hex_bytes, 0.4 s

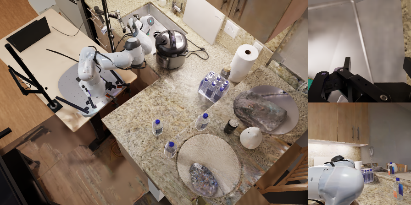R -175 1656 1677, -45 67 59, -22 -72 66, 88. Camera 1784, 0 89 46, 100 0 0

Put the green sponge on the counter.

77567073DAE382E3A7000
